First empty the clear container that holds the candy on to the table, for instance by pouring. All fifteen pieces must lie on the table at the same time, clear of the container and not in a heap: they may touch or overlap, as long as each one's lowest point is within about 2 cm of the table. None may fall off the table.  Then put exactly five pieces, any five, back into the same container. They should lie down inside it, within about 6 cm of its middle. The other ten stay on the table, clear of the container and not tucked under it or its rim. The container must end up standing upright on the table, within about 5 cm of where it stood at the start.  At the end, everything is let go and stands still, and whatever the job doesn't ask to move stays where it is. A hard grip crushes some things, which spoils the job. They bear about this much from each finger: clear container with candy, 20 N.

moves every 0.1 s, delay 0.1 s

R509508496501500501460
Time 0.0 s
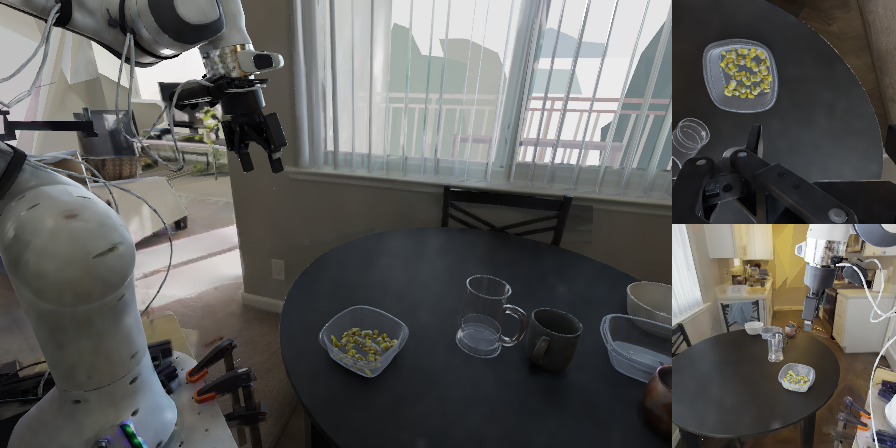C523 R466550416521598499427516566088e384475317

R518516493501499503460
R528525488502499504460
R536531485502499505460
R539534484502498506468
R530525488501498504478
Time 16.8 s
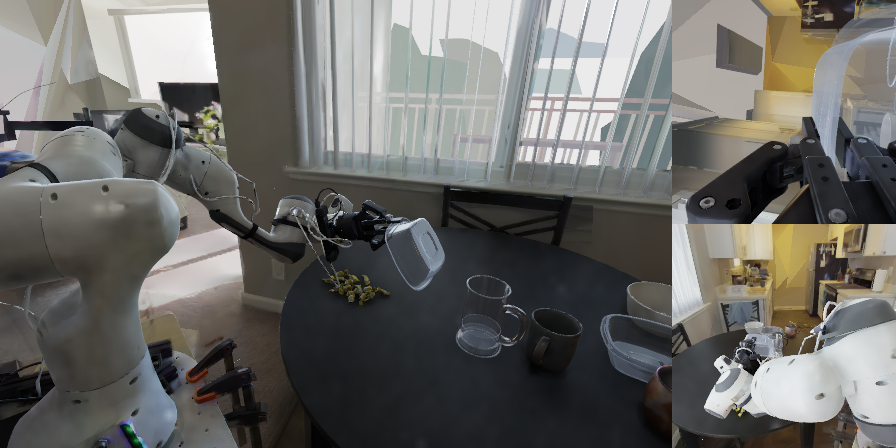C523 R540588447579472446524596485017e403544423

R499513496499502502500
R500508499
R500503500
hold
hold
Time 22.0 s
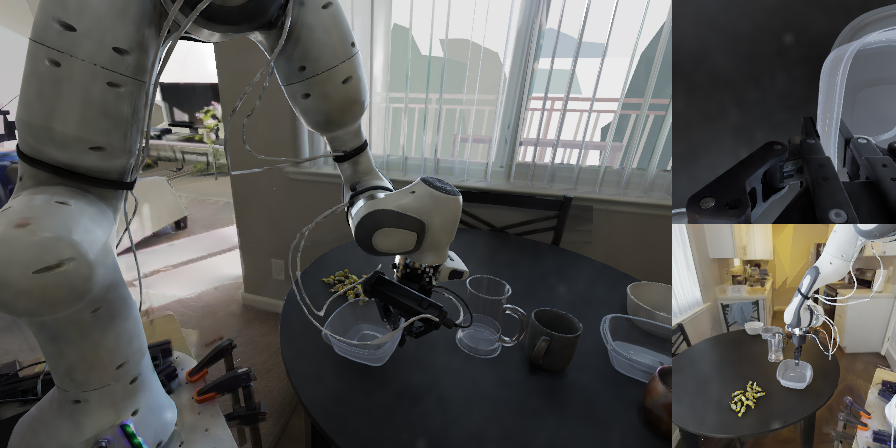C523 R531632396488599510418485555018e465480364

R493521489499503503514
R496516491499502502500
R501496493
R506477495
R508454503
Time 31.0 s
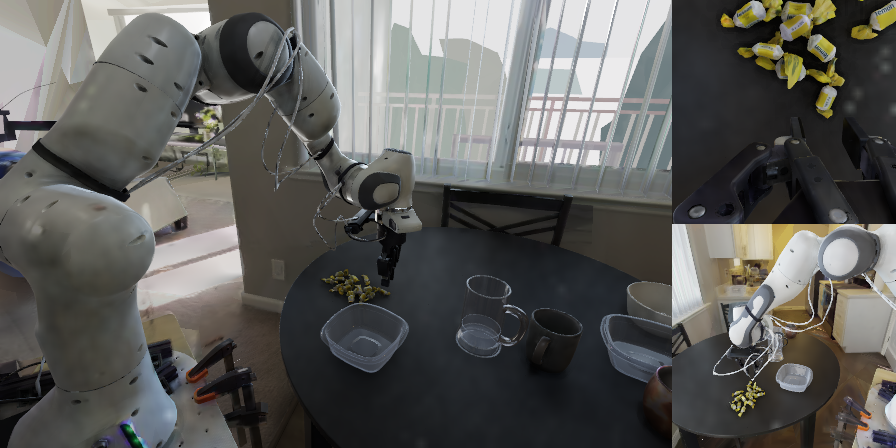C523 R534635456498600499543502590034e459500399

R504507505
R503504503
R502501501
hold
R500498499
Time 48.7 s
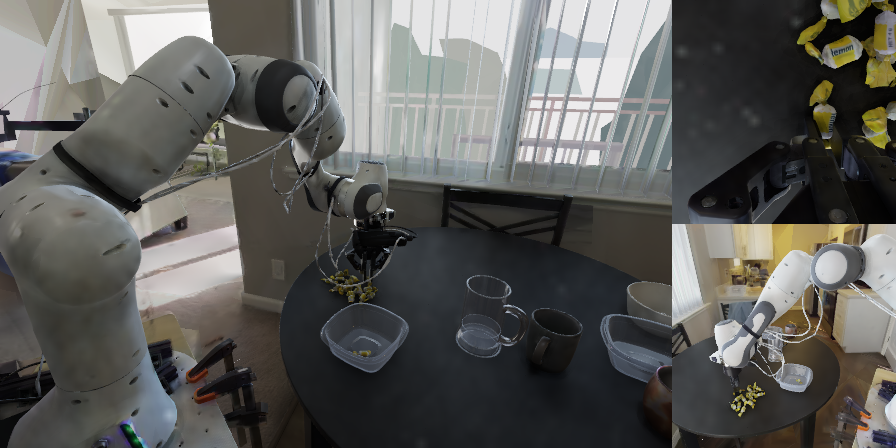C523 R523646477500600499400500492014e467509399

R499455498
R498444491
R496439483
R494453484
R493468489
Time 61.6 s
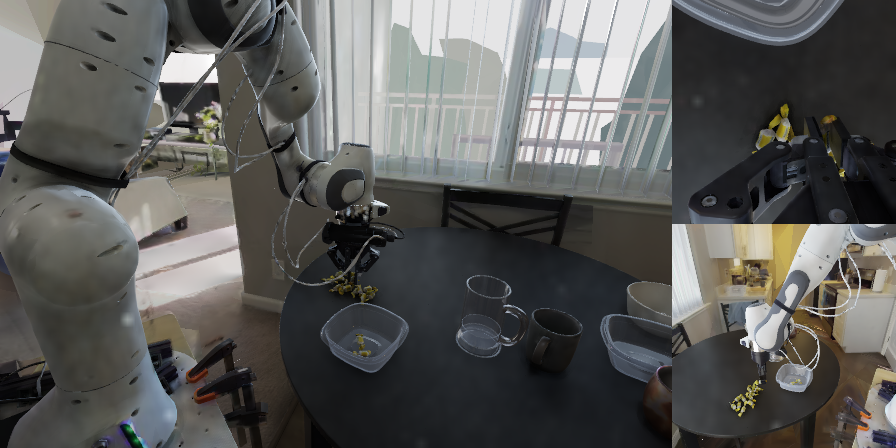C523 R510629447499600499402500518013e455483383

R498493494
R499492496
R500492498
R500495499
R499498501
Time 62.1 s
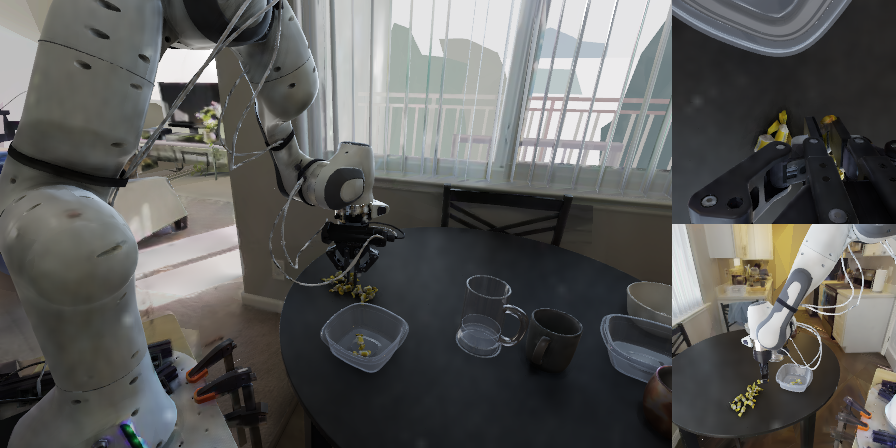C523 R510628445499600499401500517013e455482382

hold
R500502502
R501502502
R502502502
R502502501
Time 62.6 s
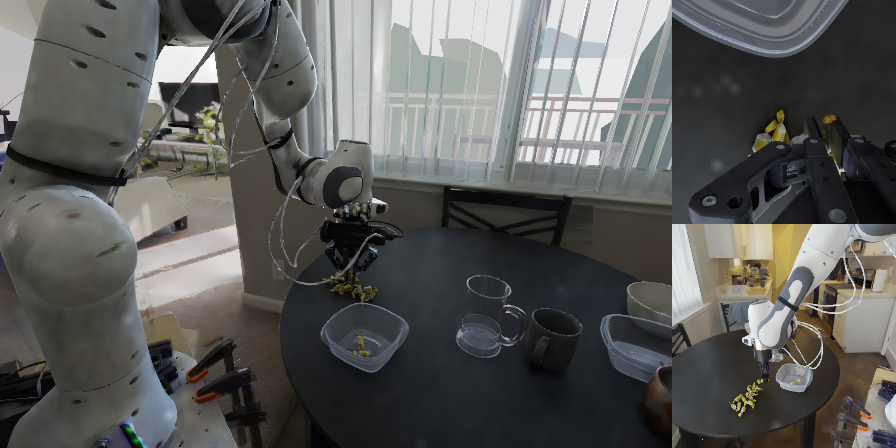C523 R509627445499600499401499517013e454481381

R502502501
R501502501
R501502501
R500502501
R504498488500502500490
R508494474
R511493461500503500490
R513491452500503500490
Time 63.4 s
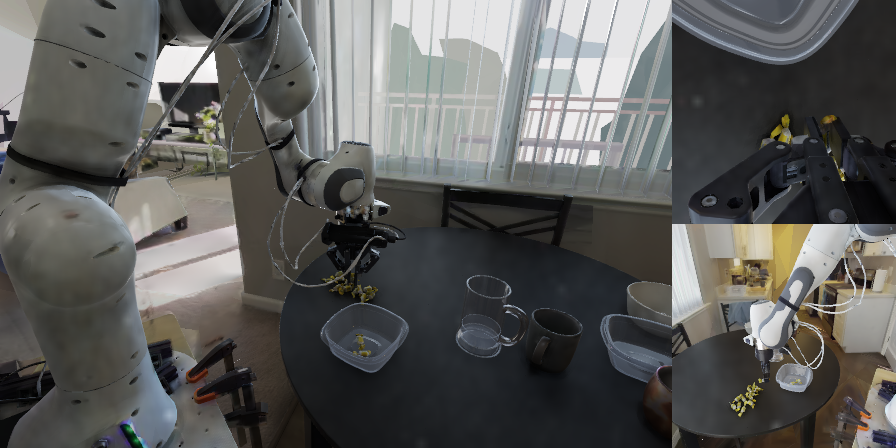C523 R511627442499600500402499518013e455480380

R512489448500504499490
R508489458
R506489458500503499490
R506491457
R508492453500503499490
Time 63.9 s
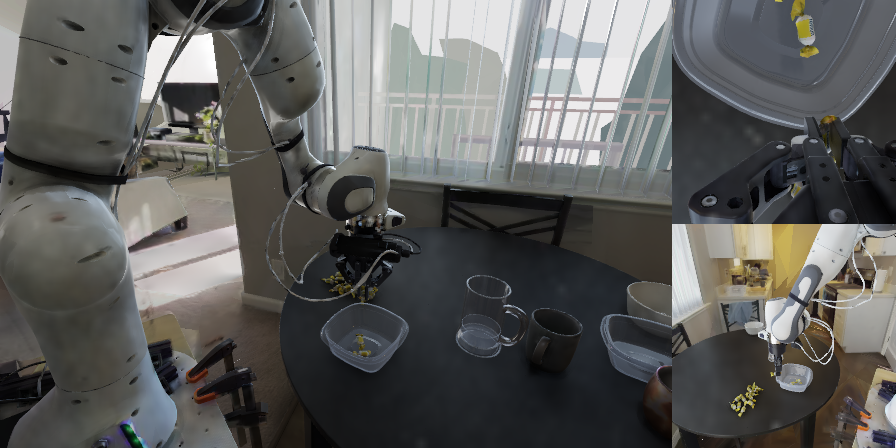C523 R516627426499600500403499523013e455478374

R508492459
R507503463500503499490
R506514467500503500490
R504519471
R504529480
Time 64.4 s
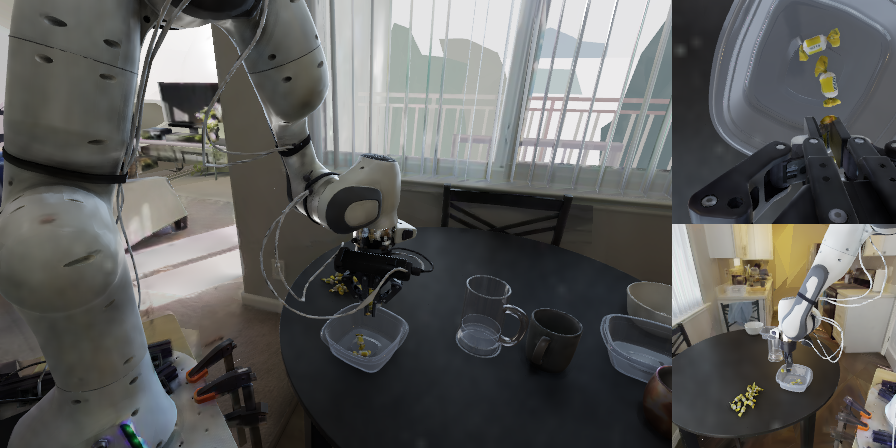C523 R519628412499600500404499527013e456477370

R504537489
R503535496
R503532500
R505520502
R507510503
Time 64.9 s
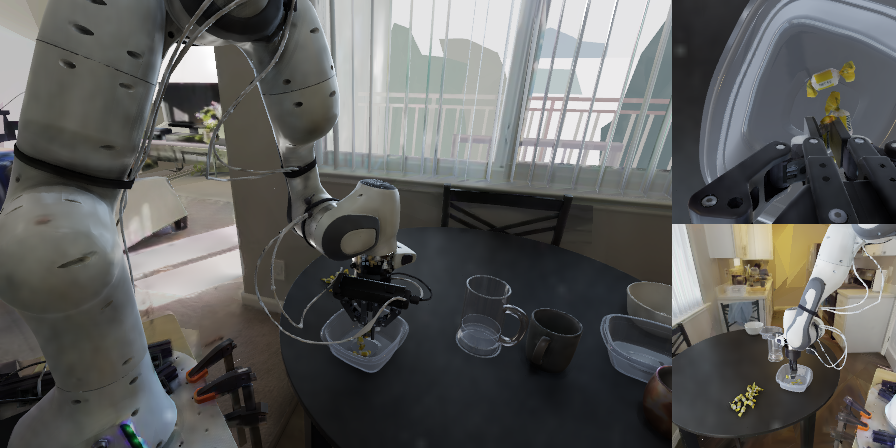C523 R518639408499600500404499528013e462481372

R507503504500500499520
R507501503500500499521
R506500503500500499521
R505500502499500500511
R505488502
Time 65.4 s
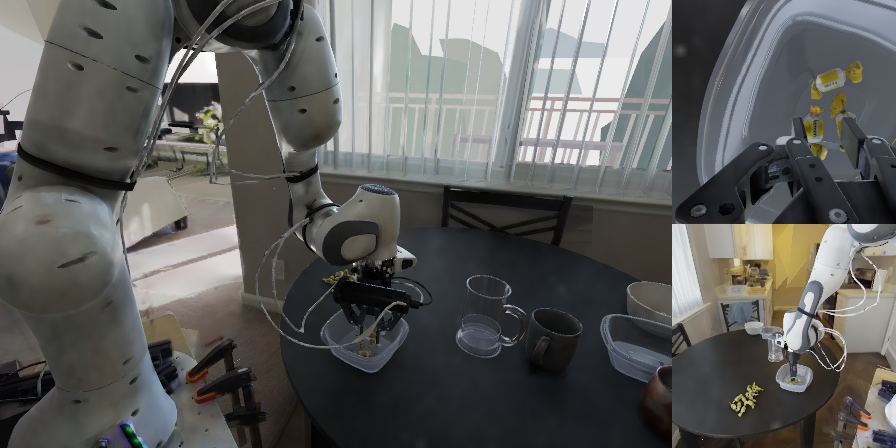C523 R519641408499600500404499528033e464482373

R504475502
R503456511
R500439518499502501500
R499445531499503501500
R497458539498505501500
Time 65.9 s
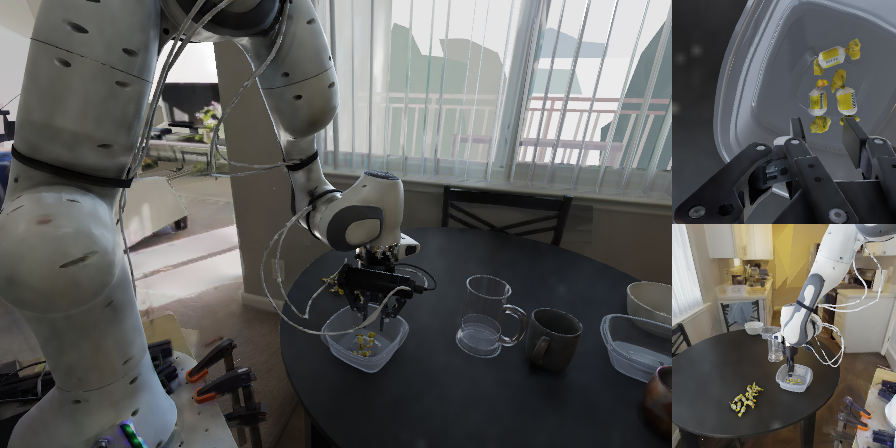C523 R521633412500600501404500528034e460479371

R495475544498506501500
R495489532497505501500
R498497532497505501500
R501501534497505501500
R504503540497505501500
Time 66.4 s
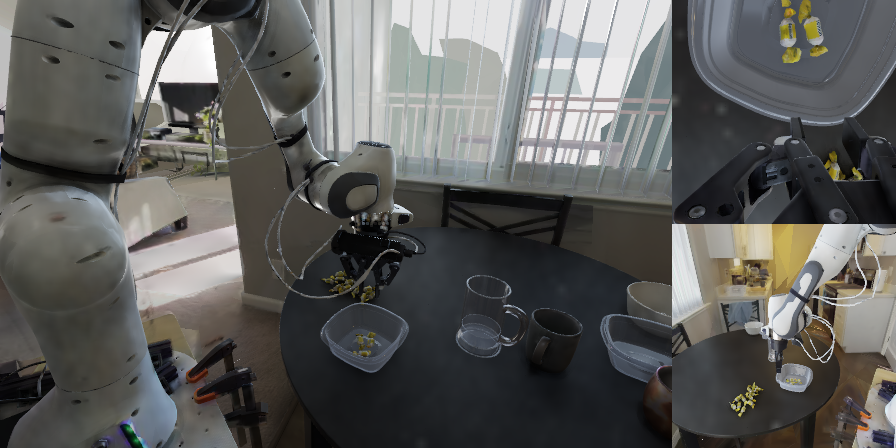C523 R519624427501600503405500533034e454477373

R504504532497504501500
R504510534496504501500
R504515535496505501500
R504518537496505501500
R504516530496504501500
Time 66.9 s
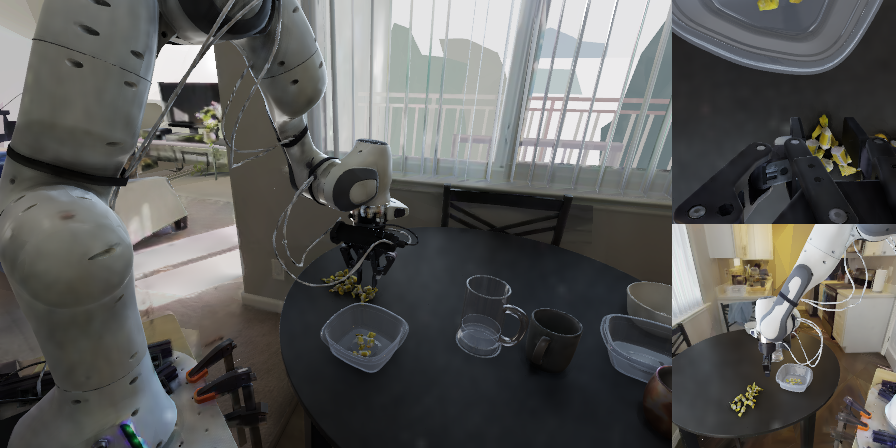C523 R519625440500600503407499537034e456481379

R505518525496504501500
R505518520496504501500
R505517517496503500500
R504516514496503500500
R503513512496502500500
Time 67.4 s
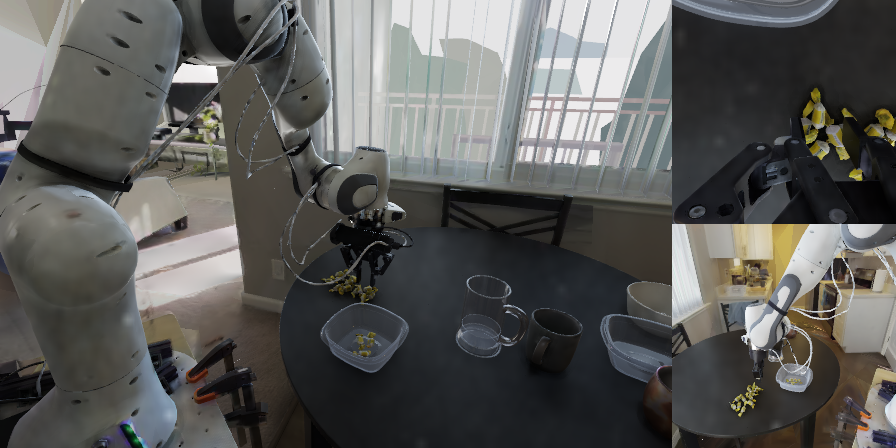C523 R519631450500600503408499540034e459487386

R504511510497502500500
R504509508497502500500
R504508507497502500500
R503508507497502500500
R502508507497502500500
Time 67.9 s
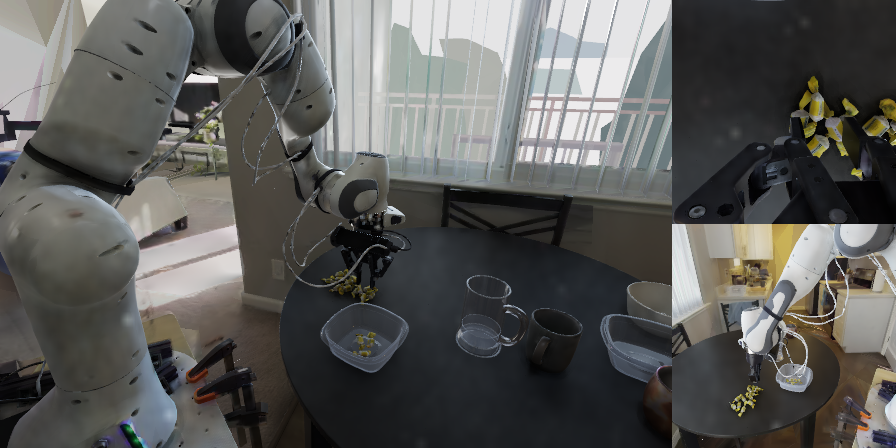C523 R519635454500600503409498542034e461491389

R501506505497502500500
R501504503497501500500
R501502501497501500500
R502501500497501500500
R501500500497501500500
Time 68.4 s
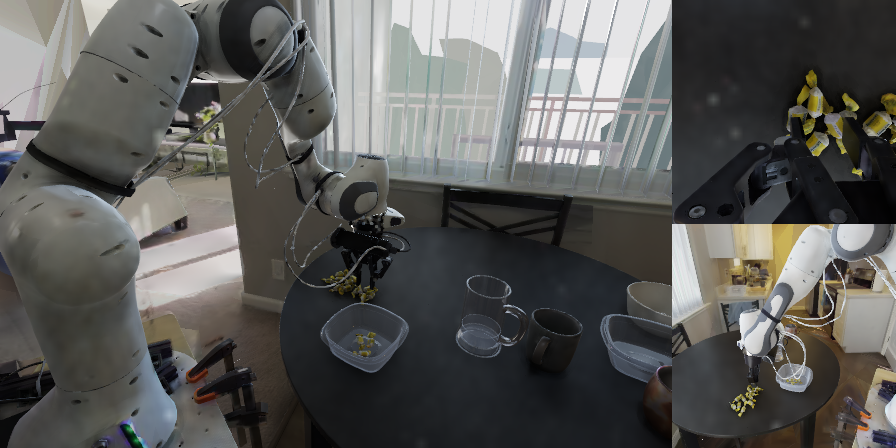C523 R520637455500600503409498542034e461492390

R501501499497501500500
R501501499497501500500
R502501498497500500500
R502500498
R502500498
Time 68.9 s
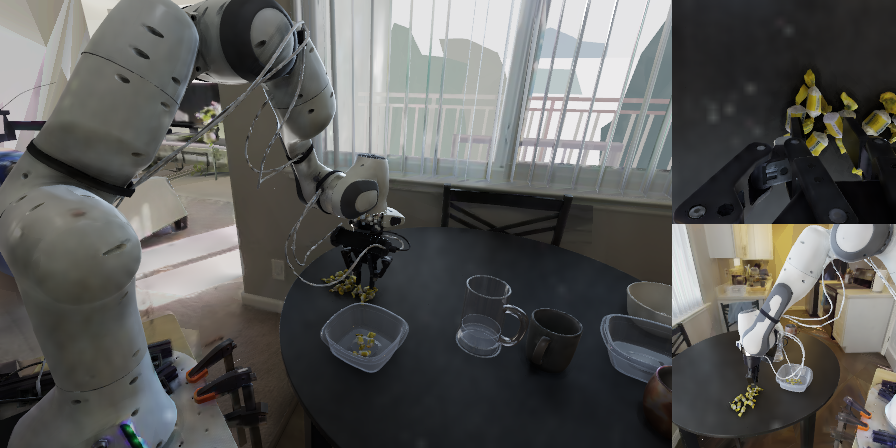C523 R519637455499600501410499543034e461493391

hold
hold
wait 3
R495504490
R491507479
R489516474
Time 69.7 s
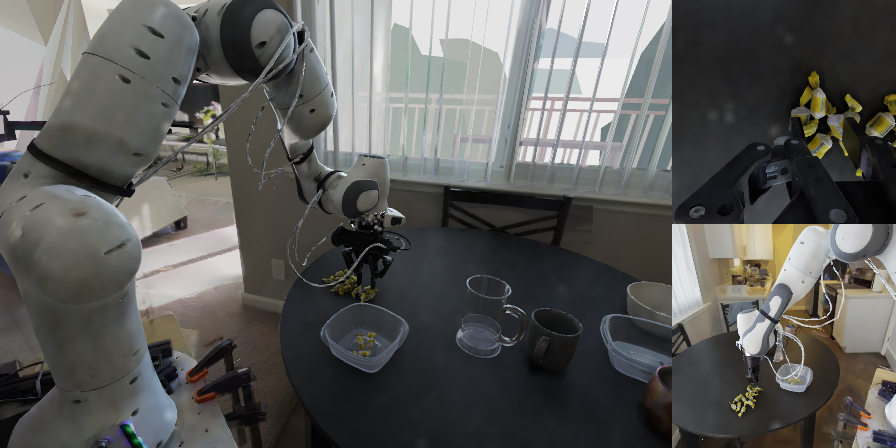C523 R520637454499600499410499543034e461493391

R489522473
R493521480
R496519487
R499513494502499498500
R501509497503499498500
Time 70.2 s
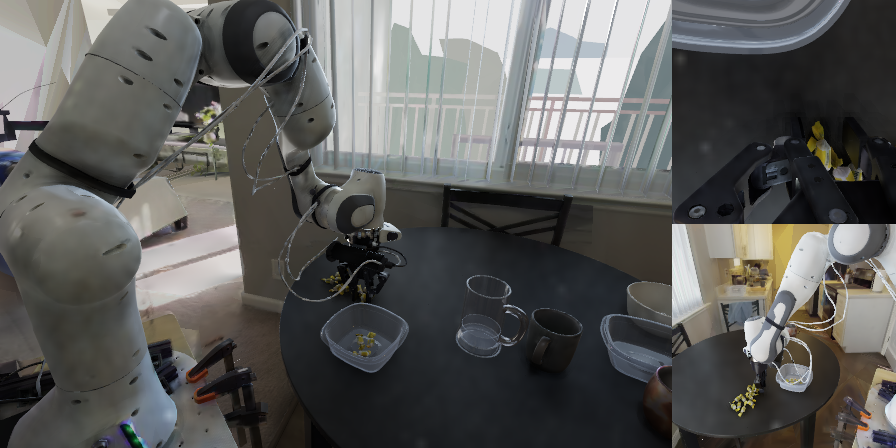C523 R516644447498600497410500544034e462494391

R501505499503499498500
R501503499503499499500
R501501499
R501501499
R501501499
R501501499
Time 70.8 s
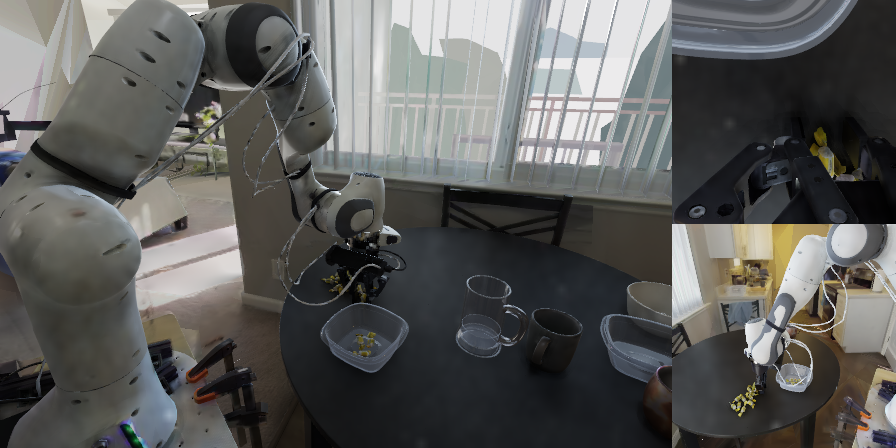C523 R517646447499600498410500544034e463495392

R500501498502499499466
R498501498501499500466
R497501498501499500469
R496502497501499500480
R495502498500500501490
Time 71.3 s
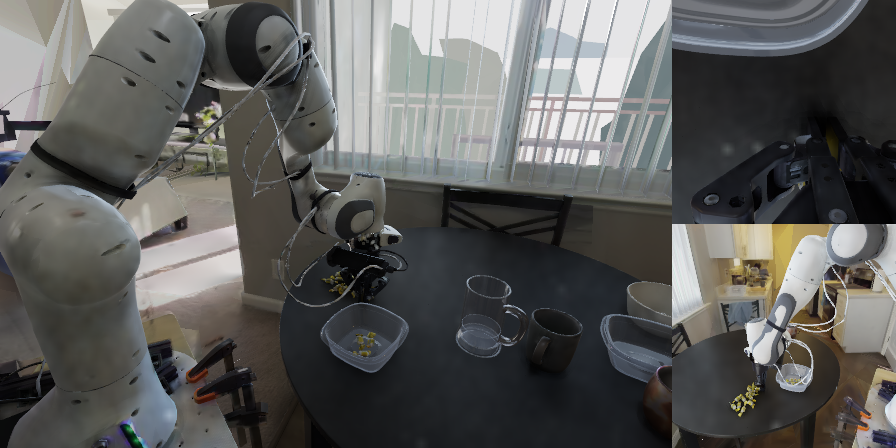C523 R518646447500600499410501543006e463495391

R494502499
R494488499
R495474499
R495450494
R498428490
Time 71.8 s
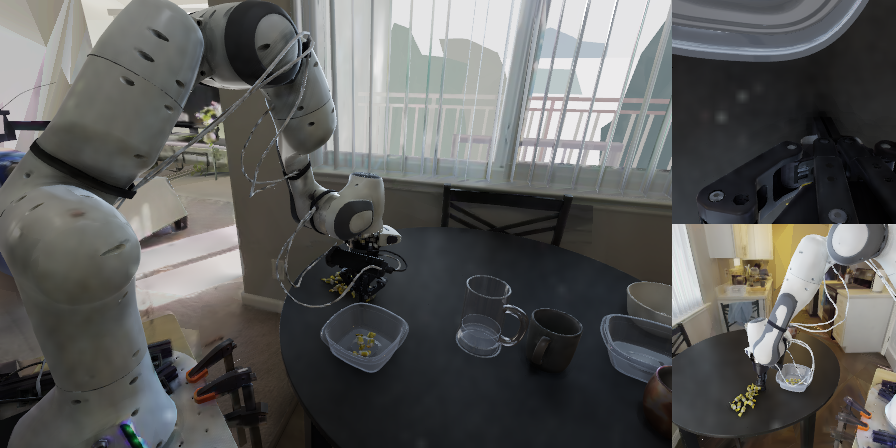C523 R517645447500600499410500543002e462494390

R499434490
R498450490
R497470492
R497486494
R499492496
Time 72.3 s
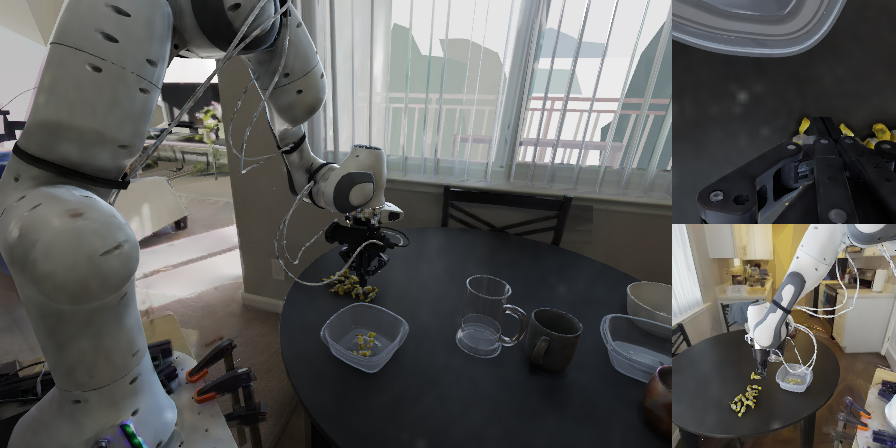C523 R517629445500600500410500543002e457484384

R501492498
R502491500
R503492500
R503493500
R503496500
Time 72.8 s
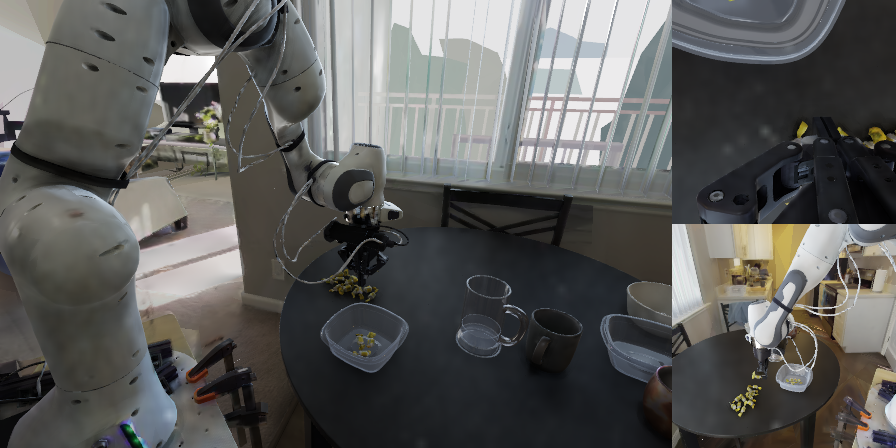C523 R516628444499600499410500543002e456483383

R502499501
R502501501
R501502501
R501502501
R501502501
R501502501
R501502501
R501502501
R501502501
R500503501
R500499490
R499495480
R498493466
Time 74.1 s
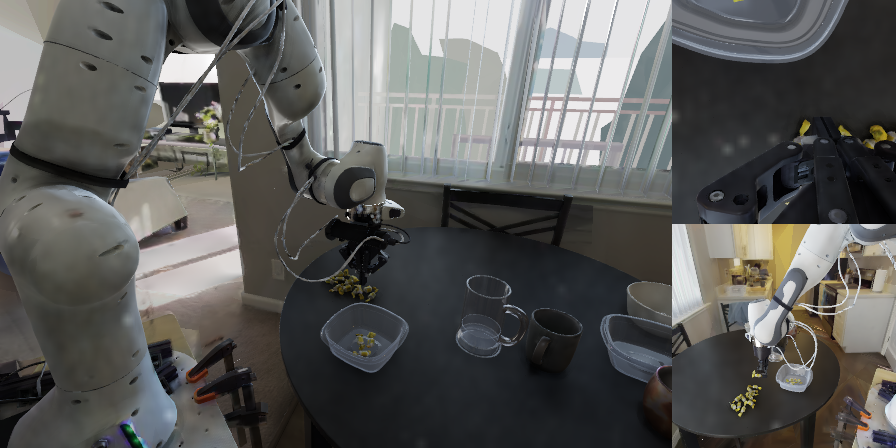C523 R517627443499600499410500543002e456483382

R496491454
R494488450
R493488447
R491489447503500498498
R490490449504500498498
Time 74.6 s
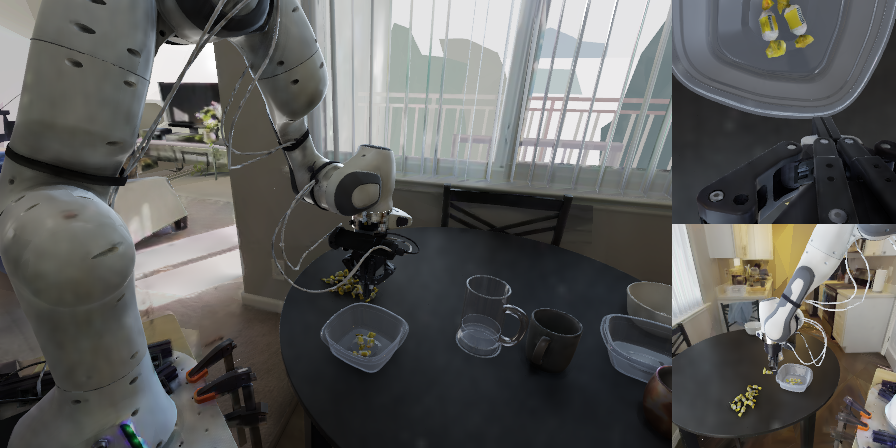C523 R518627428498600496410500543002e455480377

R490493449504501498498
R490496450503501498498
R491497453503501498498
R492511464503501498498
R493523474503501498498
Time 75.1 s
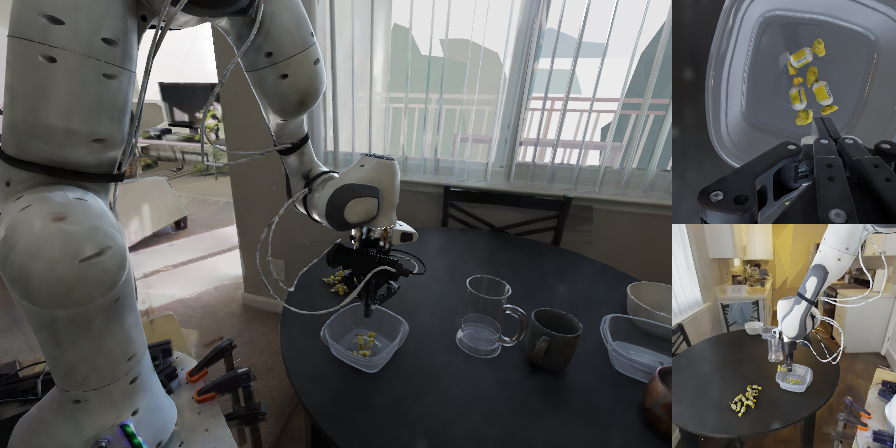C523 R517628410498600497410499543002e454476371

R494522486503501498498
R495527494503501498498
R498530499503501498498
R499527501503501498498
R499523502503501498498
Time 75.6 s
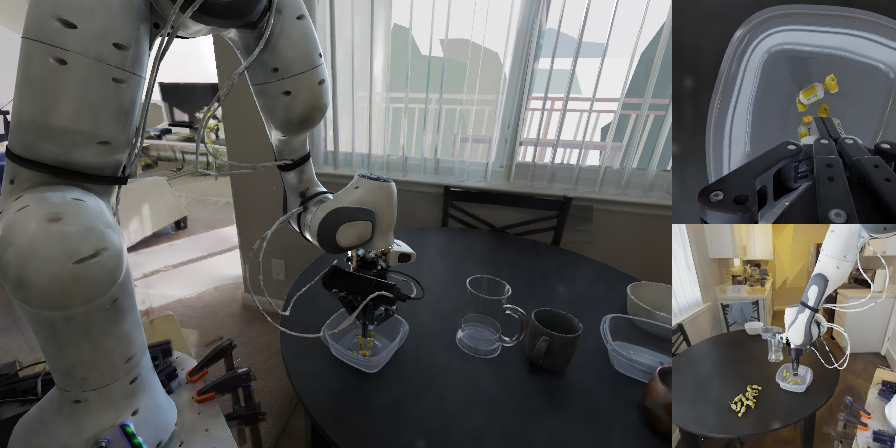C523 R516636404498600497410500543001e458478372

R500514504503501498498
R502506505503501498498
R502502506503501498532
R502500506503501499532
R502500505503501499529
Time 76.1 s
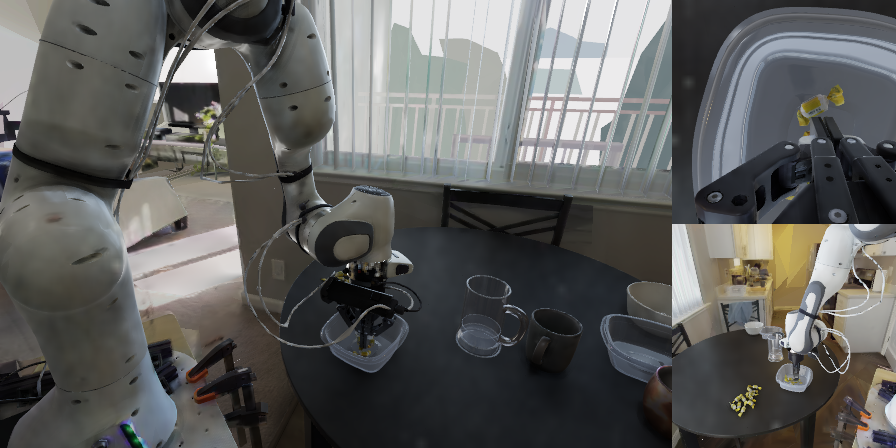C523 R515641404499600497410500543009e461482374

R501500505503501499519
R501489504503501499509
R500477504503501499500
R501458511503501499500
R501441516
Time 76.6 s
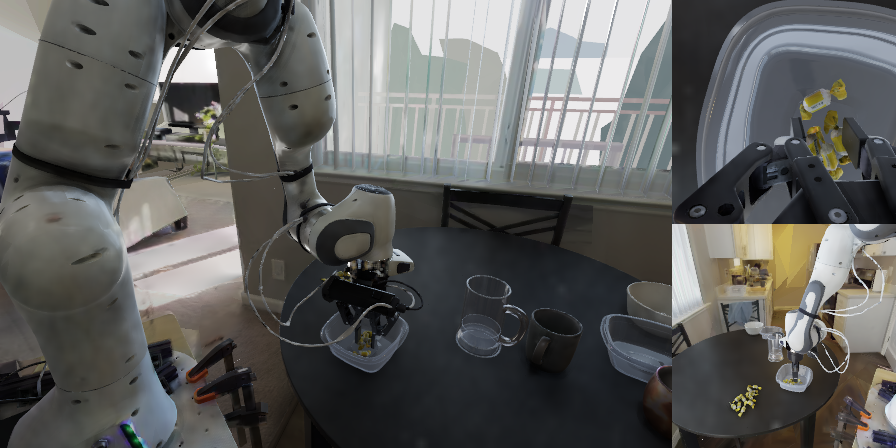C523 R516640405499600498410500543034e460481374

R502445528
R503455538
R502471542
R503486545
R506495546
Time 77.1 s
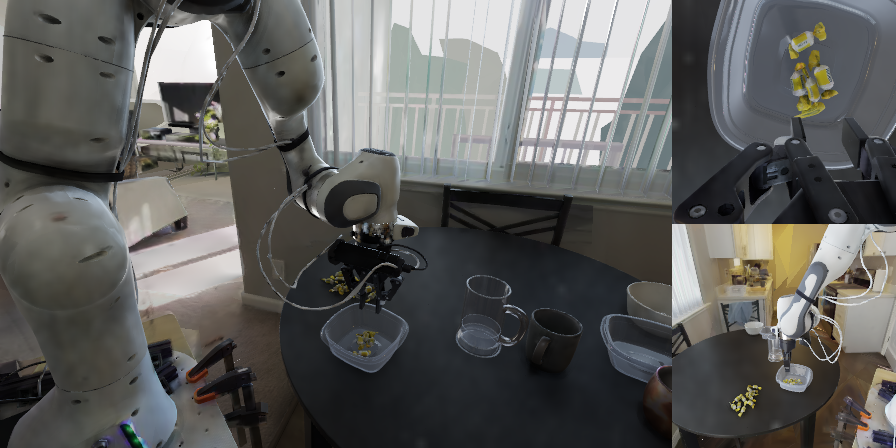C523 R519625416500600500409500542034e453475371

R508500546
R510505547
R512508549
R512509548
R512515548
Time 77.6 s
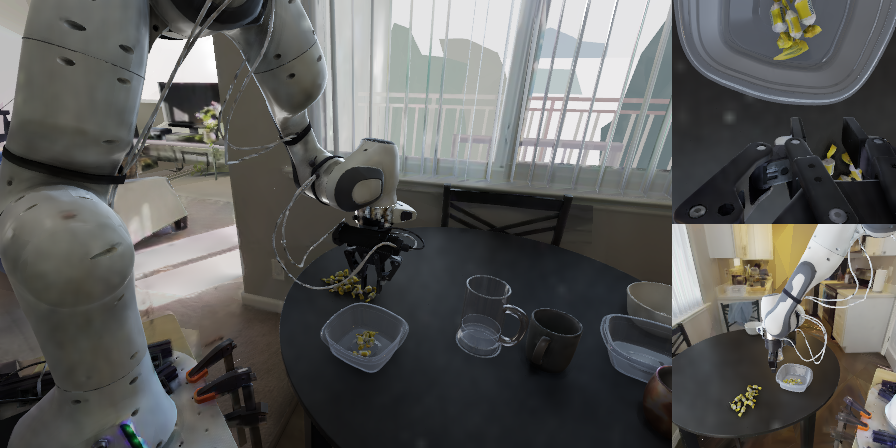C523 R521624432499600500409499542034e455479377

R512520546
R511523543
R508519532
R507519527
R506516523499503500500
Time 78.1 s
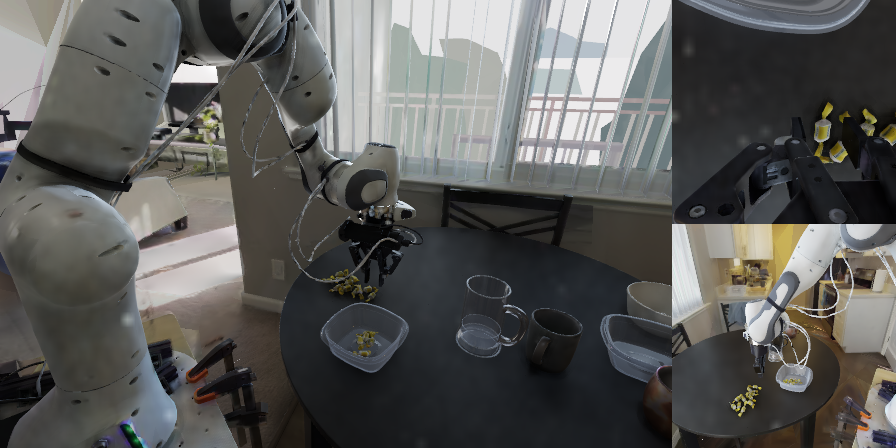C523 R524629447499600500409499542034e459487385

R505514520500503500500
R504513519
R503511516
R502510514
R501508513
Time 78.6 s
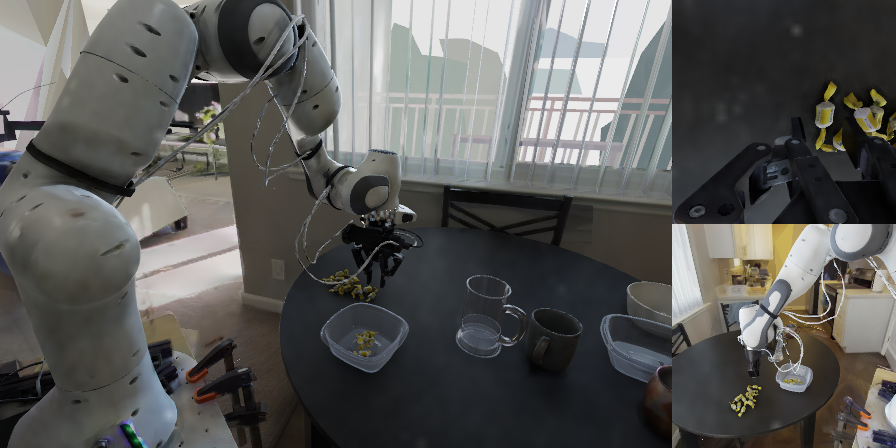C523 R526634453499600500410500543034e462493390

R501507512
R500507512
R500507511
R499505508
R498504506
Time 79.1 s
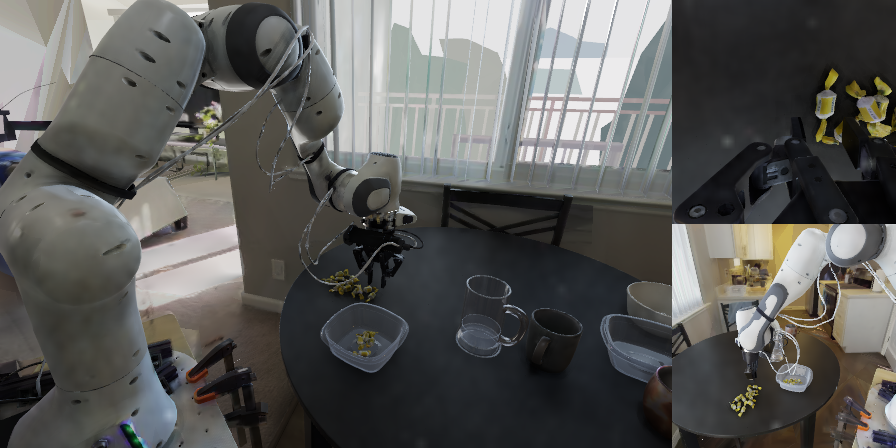C523 R527636456500600500410500543034e463495392

R498502504
R498501503
R498500503
R497500503
R498501502
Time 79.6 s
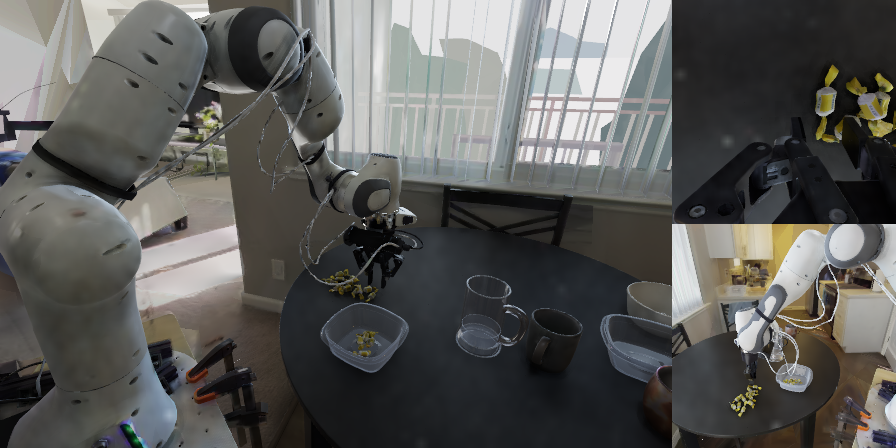C523 R527637456500600500410500544034e463496392

R498501501
hold
hold
hold
hold
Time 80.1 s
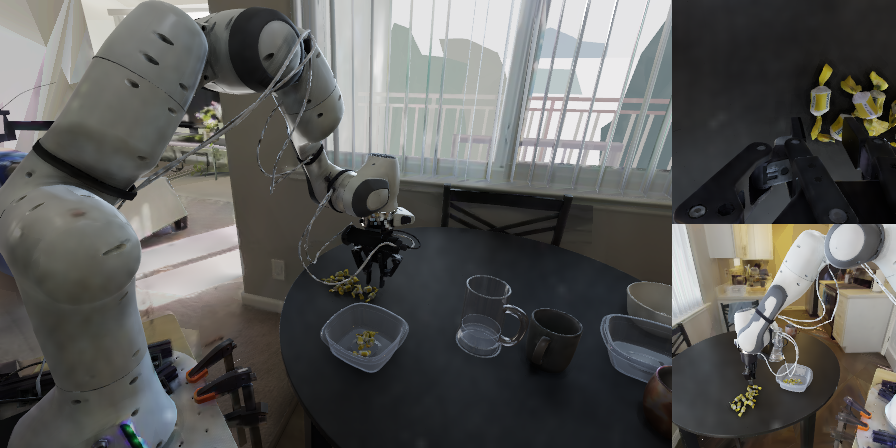C523 R526637457499600500411500545034e463496392

hold
hold
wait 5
R499504496500504499500
R497509492500508499500
R497517490500509499500
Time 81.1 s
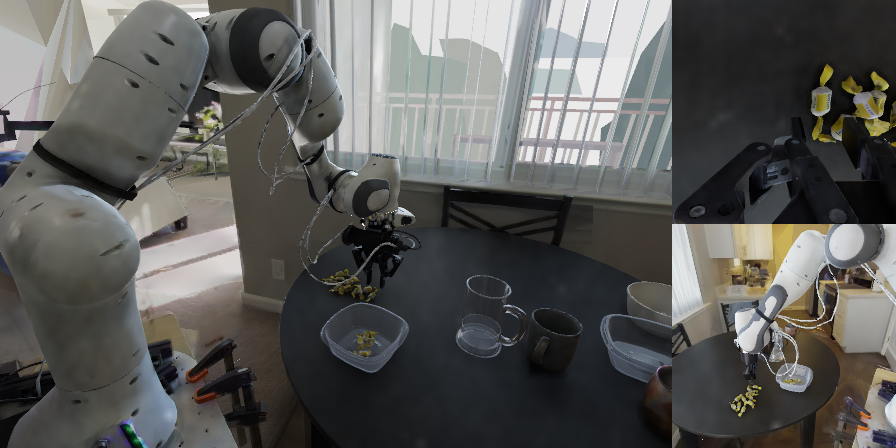C523 R526637457499600500411499546034e464497392

R497523489500509499500
R499524492500507499500
R500522494501505499500
R501515497501503498500
R503510499501503498500
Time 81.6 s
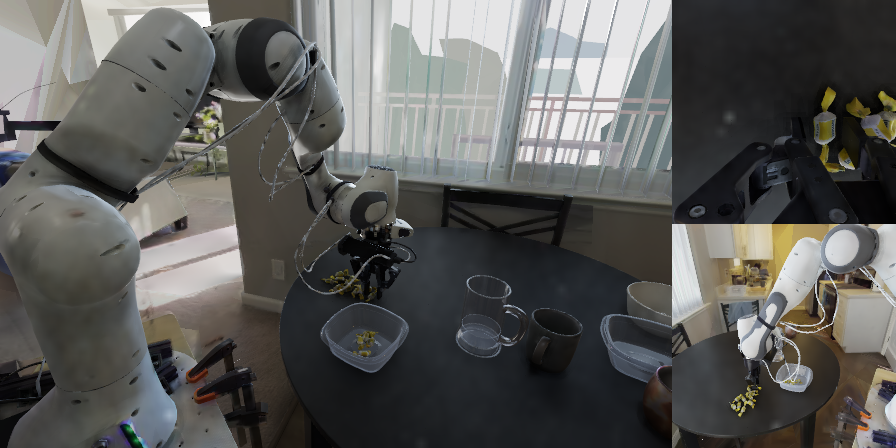C523 R525644454498600498415499552034e465499393

R503505500501502498500
R503503500
R504502500
R504502500
R504502500
R504502500
R502502500501502499466
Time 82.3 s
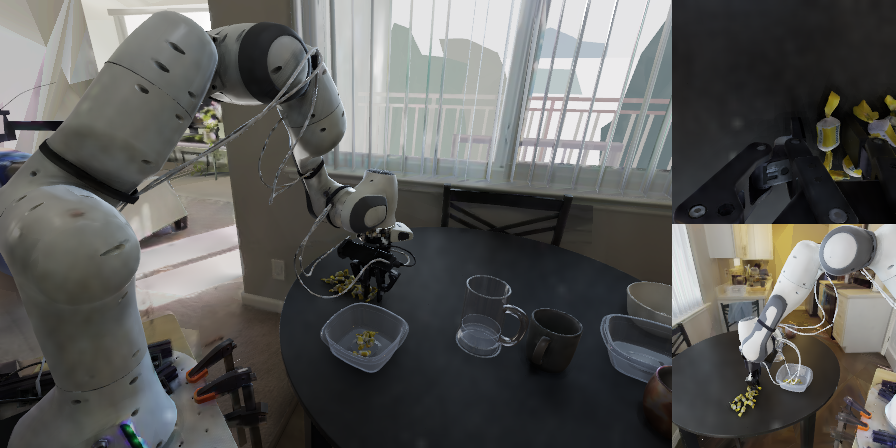C523 R525646454499600499415500553034e466500394

R500502499501502499466
R497502499500501500470
R495502499500500501480
R495502499500500501486
R495502499500500501486
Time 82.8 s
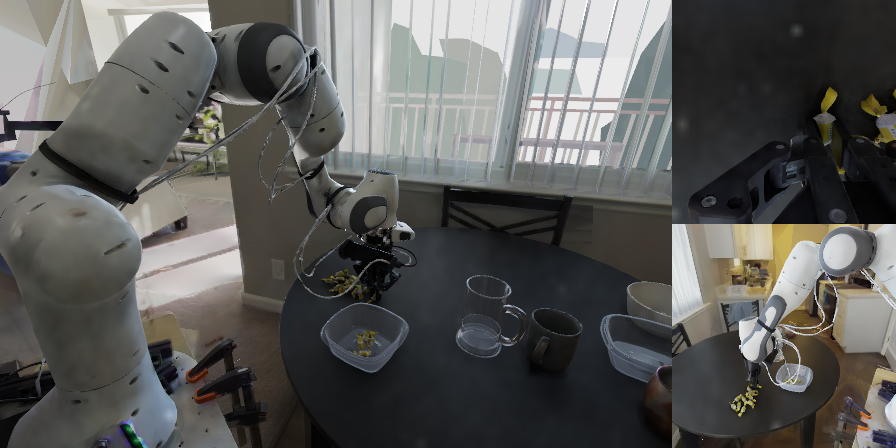C523 R527646454500600500416501554014e465500394

R495495499500500501486
R495488499
R495472497
R495456495
R494443485
R490436474
R489449474
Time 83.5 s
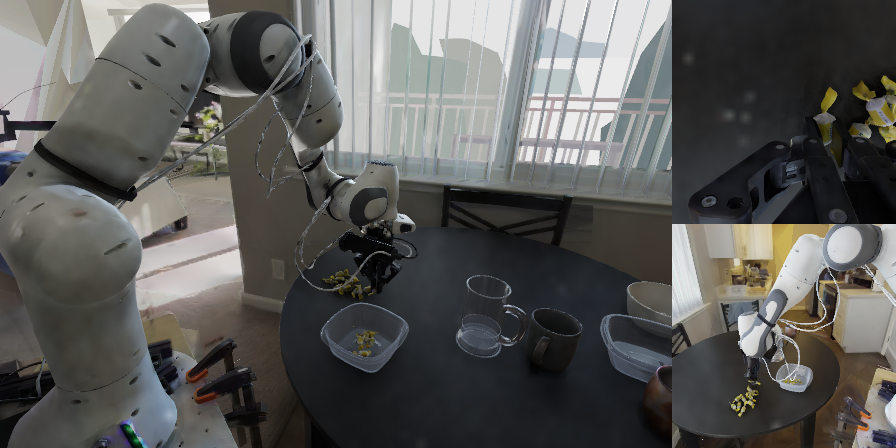C523 R527639454501600501416501555014e463497393

R488464478
R489479484498498502490
R491488488498498502490
R494491491498498502490
R495491492499498502490
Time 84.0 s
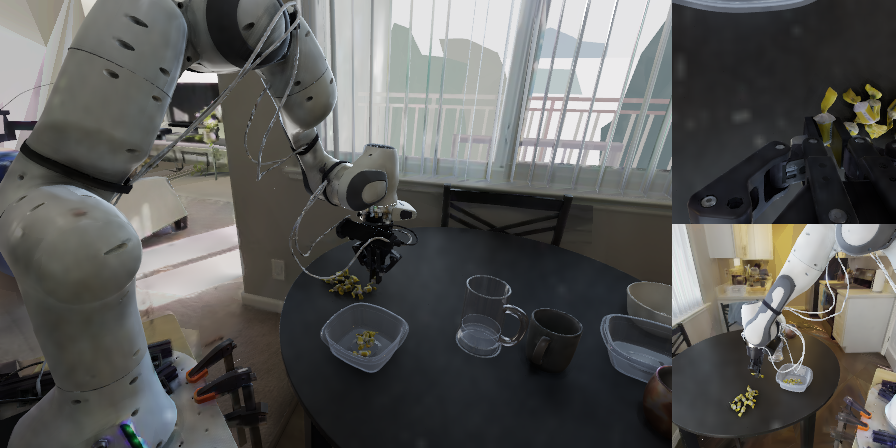C523 R525630450501600501417500556014e459489388

R497490494
R498491495
R499494497
R500497498
hold
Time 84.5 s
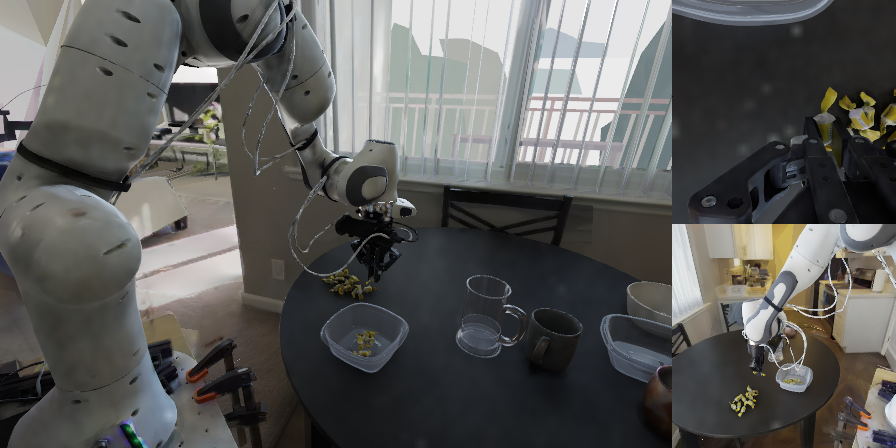C523 R524627448500600500416500554014e458487386

R500503501
R500503502
R500502503
R501502503
R501502503
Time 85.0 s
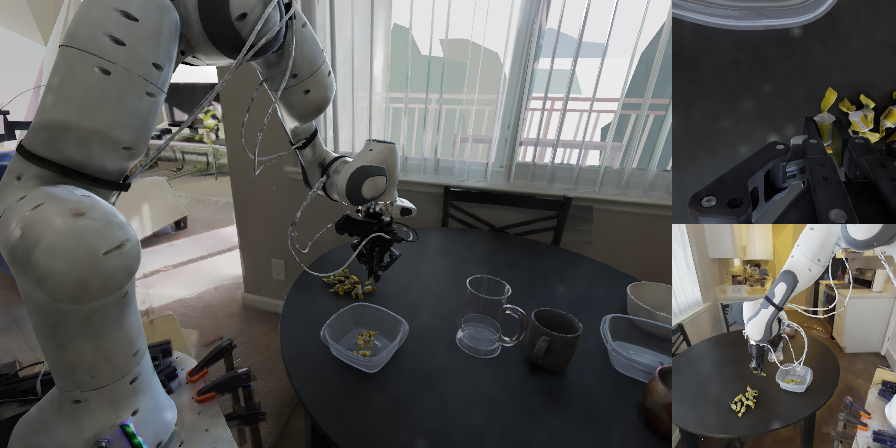C523 R524627448499600500416500554014e458487386

R502502502
R502502502
R502502501
R498498490
R494494478
R489493465
R485490455
